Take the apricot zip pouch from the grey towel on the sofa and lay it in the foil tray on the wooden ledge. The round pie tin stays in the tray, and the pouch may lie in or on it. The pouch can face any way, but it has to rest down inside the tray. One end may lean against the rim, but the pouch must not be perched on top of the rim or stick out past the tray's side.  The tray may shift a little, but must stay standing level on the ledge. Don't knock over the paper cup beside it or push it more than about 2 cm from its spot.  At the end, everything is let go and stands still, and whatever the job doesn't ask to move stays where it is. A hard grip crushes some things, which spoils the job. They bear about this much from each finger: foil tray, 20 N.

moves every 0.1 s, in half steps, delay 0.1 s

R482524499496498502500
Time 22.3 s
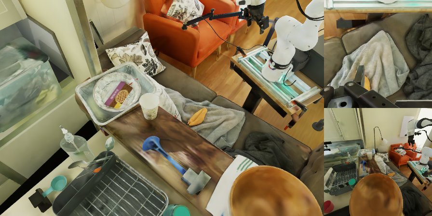C553 R624673505530595505547490412088e714611539

R464550497494496506500
R458560496491494506500
R453574497491492506500
R448578497489492507500
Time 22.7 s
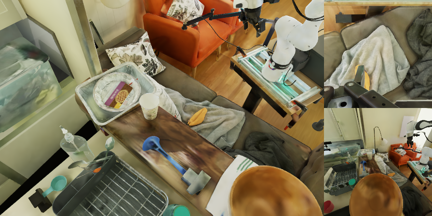C553 R620679504528596504548489413088e713611538

R448578497489490507500
R448580497488490509500
R447580496486490508500
R444582492485490510500
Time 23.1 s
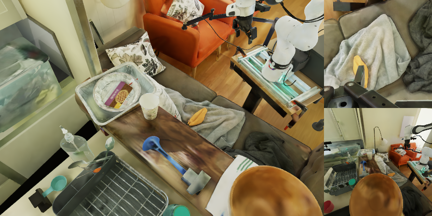C553 R612690504524597500551487415088e709610538

R445584490483490509500
R446584486480490509500
R445586483479490508500
R460562485482492506500
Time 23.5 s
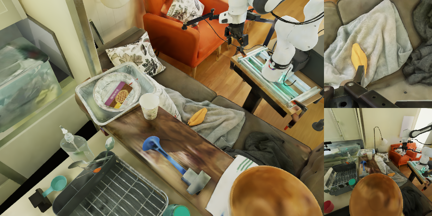C553 R604703504520598494555484418088e704608537

R460562485482492506500
R456566483479492508500
R451576480478492510500
R462564486481494507500
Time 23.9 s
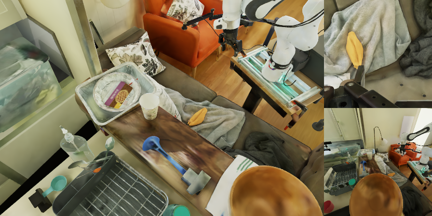C553 R598713503517598487558479421088e697607535

R463568487481496507500
R460572485479496511500
R456582483477496512500
R465566488482496510500
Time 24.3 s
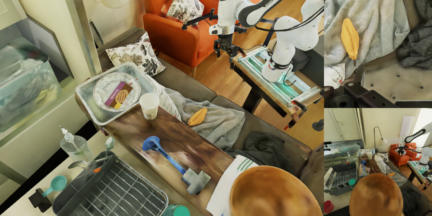C553 R593723501513597478560474424088e690607533

R468572490484498511500
R464576490485498514500
R462586489483500516500
R473566495488498512500
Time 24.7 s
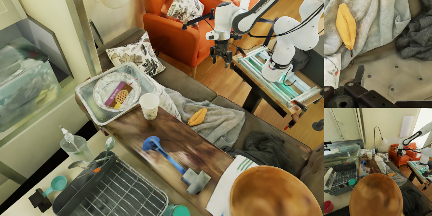C553 R588734500508595469562471427088e683607530

R475572499492500514500
R472576500492502516500
R471580499493504519500
R476592504498506520500
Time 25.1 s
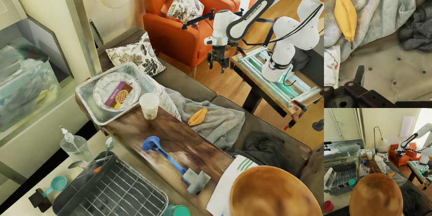C553 R585744499502593463562470428088e674607525

R478598510503506518500
R479594511506506518500
R483598513511504516500
R484600511515504514500
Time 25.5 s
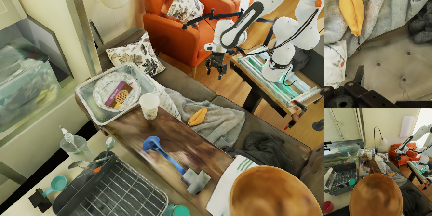C553 R583757499493592462561474425088e664610516

R482600510516502512500
R482602510517500510500
R481604512519500511500
R482608515520498510500
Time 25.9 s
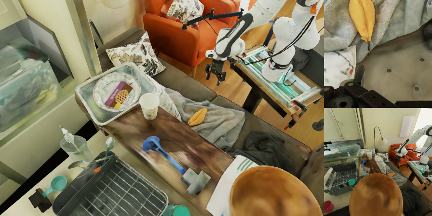C553 R584771500487594467560481422088e654616506

R480582514516498508500
R482584515515496507500
R480586514512496507500
R483594513512496507500
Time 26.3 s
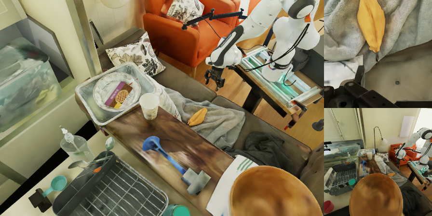C553 R584784501485595473561488422088e645624497

R483578513510496506500
R484584511510496506500
R482590510506496509500
R483598509505494510500
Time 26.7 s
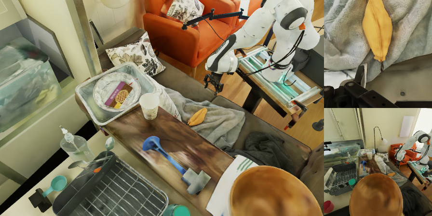C553 R584795502483596477562492422088e638633491

R485582505503494507500
R485588505500492507500
R485590502499490509500
R483592501498490511500
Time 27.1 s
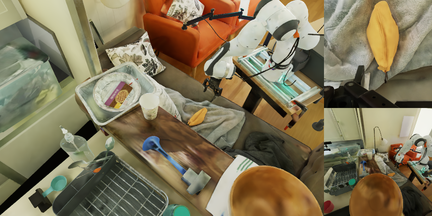C553 R585807503482596479564495423088e632644485

R484580504498492511500
R484572504498492511500
R484560504498492511500
R482550503498492511500
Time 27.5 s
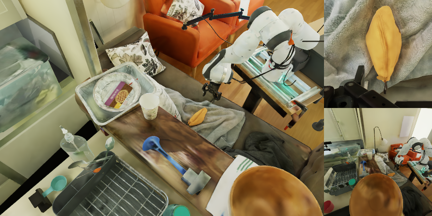C553 R585819503480595477567496425088e627654482

R482540503498492511500
R483534501498492511500
R485528502499494509500
R486524501498494508500
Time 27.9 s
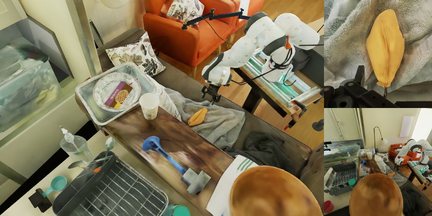C553 R585825504478594476569498427088e625660480

R487522499498494508500e506532475
R487520499498496508500e508534472
R487518499500496507500
R489514498501496505500
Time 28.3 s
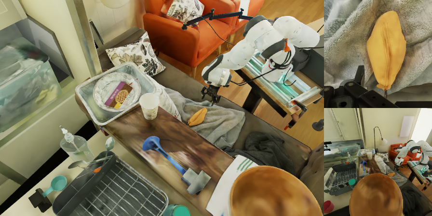C553 R585828504477594474570498428088e625664479

R488508497500496504500
R485504498499498506500
R484500500
R487500499
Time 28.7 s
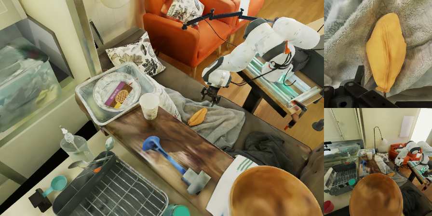C553 R585829504477594475570498429088e625666477

R488500497
R491500499
R494500499
hold
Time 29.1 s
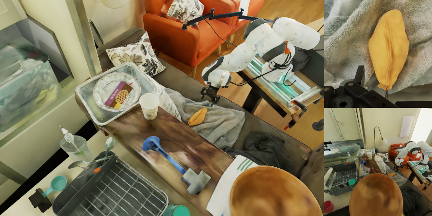C553 R583829504475593474571499429088e626666477

hold
hold
hold
R494528494494500506500
R486556489487500511500
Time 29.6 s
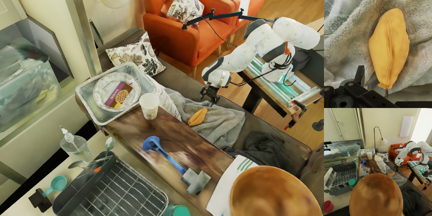C553 R583829504474593474571500429088e626667476

R487560490488500509500
R485578493487500511500e491592483
R479588492485500514500e495606485
R481574493488500512500
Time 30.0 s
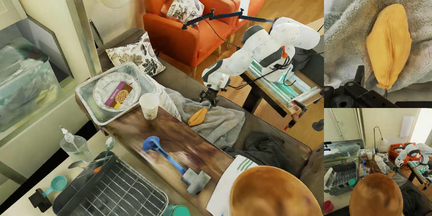C553 R581837501468589467571499429088e624675475

R486580492491500511500
R488578488492500509500
R488570486492500509500e512584488
R492566486492500505500e512578491
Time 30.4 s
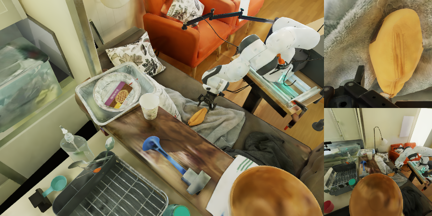C553 R578847500462584462571500429088e624688474

R496560488495500504500
R496550491
R497540493497500501500
R497532493
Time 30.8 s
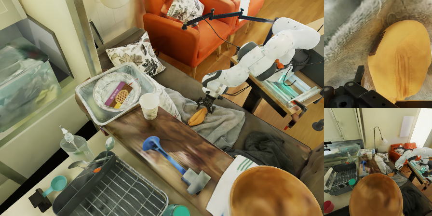C553 R577854499459582460571501430088e625697473

R499528495
R499526495497504498500
R500522496
R503520495
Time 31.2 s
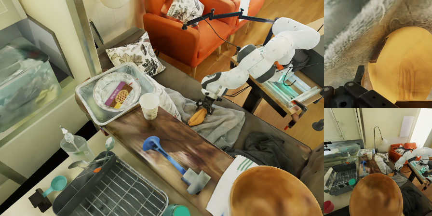C553 R576858498459582460572502431088e626700473

R505520496498504496500
R505516496498504496500
R507516497498504496500
R507512497498506496500
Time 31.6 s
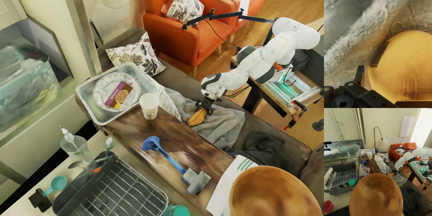C553 R575859498459582459572502431088e626702474

R507510497498506496500
R507510497498506496460
R508508495497506493460
R507508497499506495460
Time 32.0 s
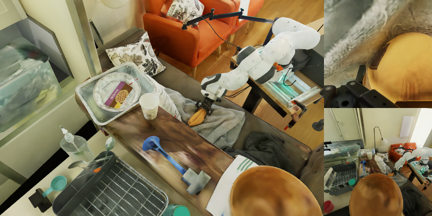C553 R575860498459581459572502431080e626703474

R504506500498504496460
R502504501499502497460
R502506501499502497460
R502506501499502497460
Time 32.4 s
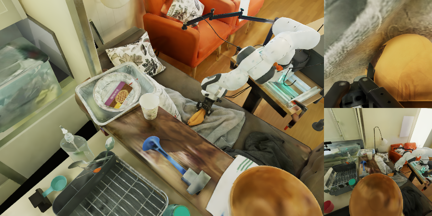C553 R576860497459581459572501430066e626703474

R502506501499502497460
R502504501
R502504501
R502504501
R502504501
R502504501
R502504501
R502504501
R502504501
R502504501
R502504501
R502504501
R502504501
R506476501
R510446503
R511402504
R512358503501502498490
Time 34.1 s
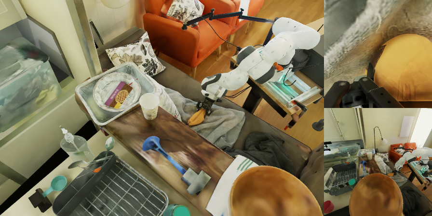C553 R576860498459582459571501430066e626701473

R508320498501504498490e525336459
R508344491e530362458
R514334485498506499490
R519332481498508499490
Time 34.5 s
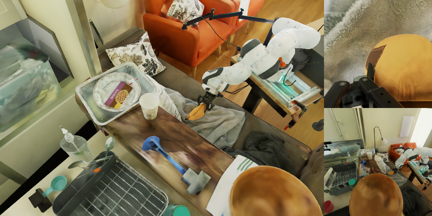C553 R574844500458582462569502428066e627688470

R518318483498510499490
R515352486498508499490
R511344486498508499490e554352495
R509338485498510499490e560344506
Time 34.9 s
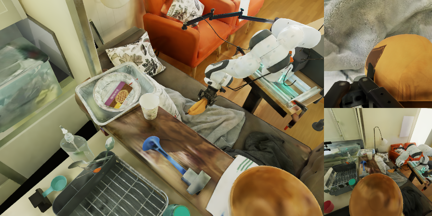C553 R574826498455582464567503426065e633672467

R504322486498510496490
R509356485497508498490
R508348479492508498490
R507342481490508497490
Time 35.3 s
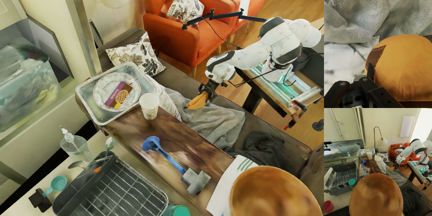C553 R571808497454582466564504423065e639656467

R501326482491508495490
R504358481490506497490
R506350475489506496490
R510346476487504494490
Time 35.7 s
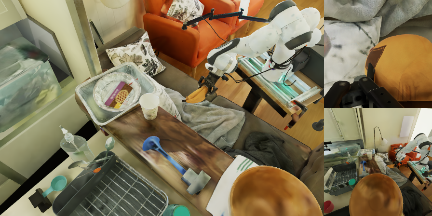C553 R568790496454582467561502421065e645641473

R506330478487504494490
R509360477488502497490
R508354475485502498490
R511350474483500497490
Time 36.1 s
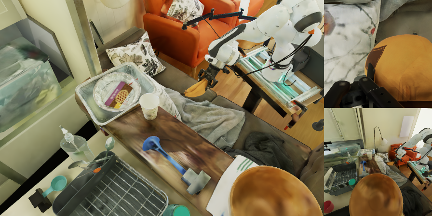C553 R565772494455582466560500420065e653626485

R508334475483500497490
R501320471483500501490
R508360472483500501490
R509360470482498503490
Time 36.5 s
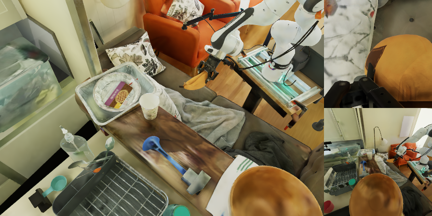C553 R562753493455582465559497419065e661614501

R506362471482500506490
R495350469483500509490
R484338457481502512490
R477332453480504514490
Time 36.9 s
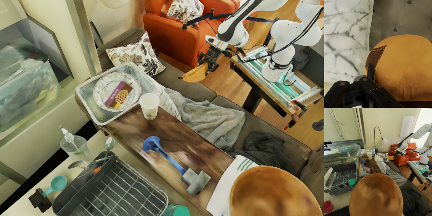C553 R559735492453580463558496419065e670609519

R468330453479506515490
R463334457480508514490
R454342456485508514490
R444346454488508512490
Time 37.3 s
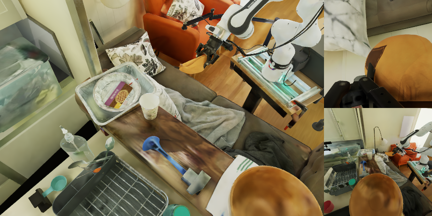C553 R552713485447574459555493417065e678607531

R429356448492508509490
R419366441496508507490
R405384433498508503490
R393404430502510501490
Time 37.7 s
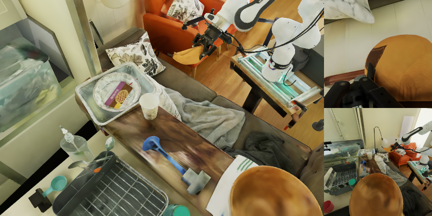C553 R542692479441569459551493414065e681607529

R391432432505510499490
R394454436505508499490
R398468441507508497490
R424478459504506498490
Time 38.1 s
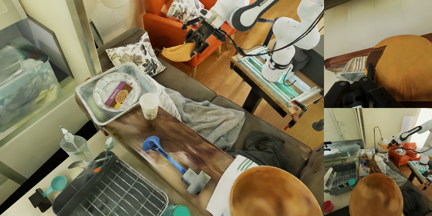C553 R529682469438569463547495412065e675607521

R424480459504506498490
R422480455504506498490
R412478449504506498490
R428480457
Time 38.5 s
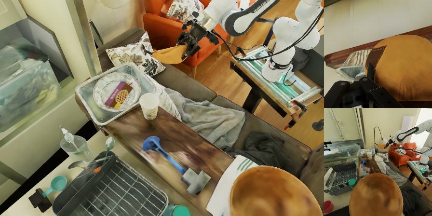C553 R519681464437570466543496410065e667610513

R422486455504504500490
R419492453504504500490
R410494448505504499490
R425492457505504499490
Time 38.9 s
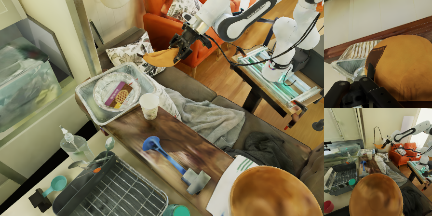C553 R509681458436570468541496409065e659614507

R419494456504504500490
R416494454504504500490
R408496447506504501490
R425492454
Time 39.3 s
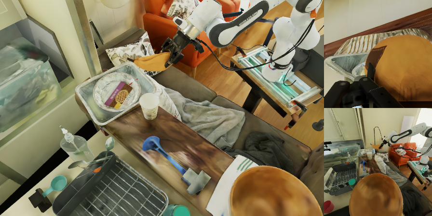C553 R499683452436571471539497408065e651620500

R421494450
R417494448
R409494442
R425490454
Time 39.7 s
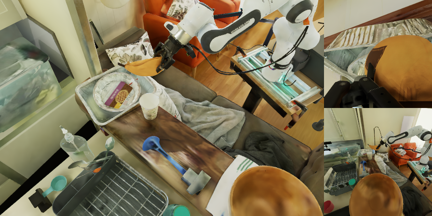C553 R489685446436571472538498408065e642627494

R424492456502502504490
R430492458
R434488458e440576487
R440486459e444574492
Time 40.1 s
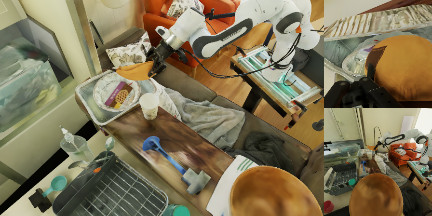C553 R480687441435571474537500407065e635637490

R455484470
R460482478
R466482479
R470480480
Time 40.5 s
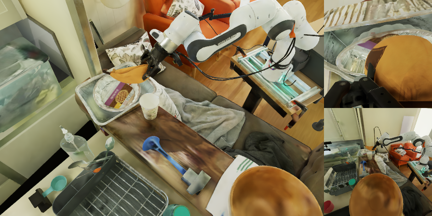C553 R474688438435571473537499407065e629644489

R473482479
R475482480
R475484480
R476484481
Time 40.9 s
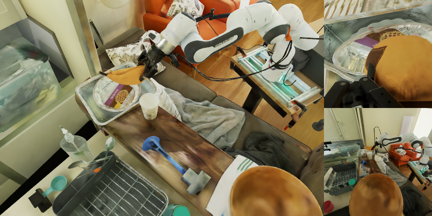C553 R471688436435571473537499407065e626650489

R480482483
R487480487
R492480490
R495478492
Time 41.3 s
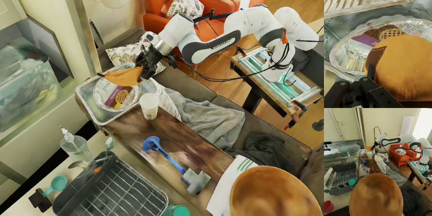C553 R469688435435571473537499407065e623654489

R498478492
R500480493
R499482495
R499490497
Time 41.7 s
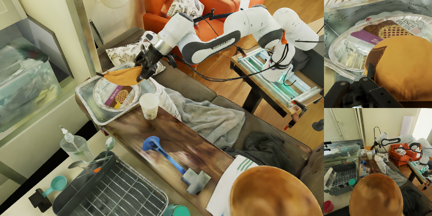C553 R469687434434571474537500407065e622655489

hold
hold
hold
hold
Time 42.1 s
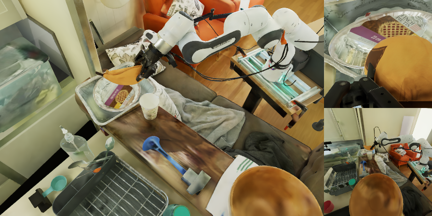C553 R468686434434571474537500407065e622656489

hold
hold
hold
R488508493495498509490
R474520484492498516490
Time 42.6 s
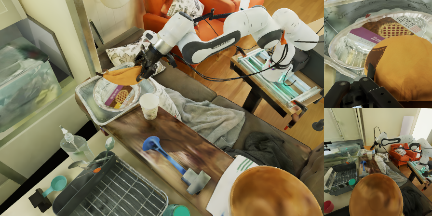C553 R468686434434571474537500407065e622657489

R463534480490498524490
R457546479490498529490
R460552481492498525490
R467546485493496519490
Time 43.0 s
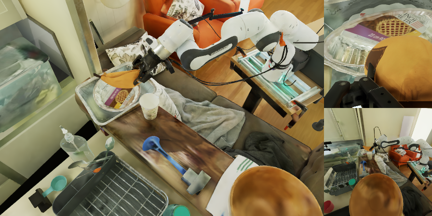C553 R464691431428564471537499407065e620661488

R472532488496496514490
R477518491496496511490
R479510492497496510490
R483508490497496510490
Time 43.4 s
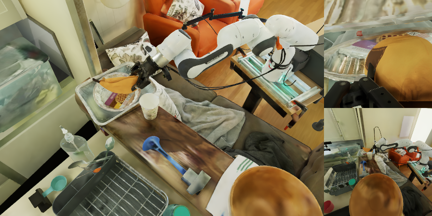C553 R461698430426561471537500407065e618668488

R485510491498496508490
R489508491498496508490
R489510491497496505490
R491510492497498505490
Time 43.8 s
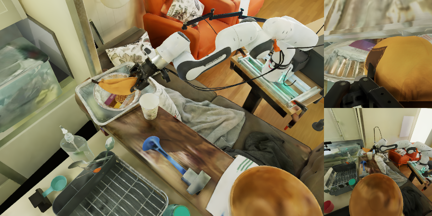C553 R460700430425559470537500407065e617672489

R492508493
R495506492
R497502493
R497498493
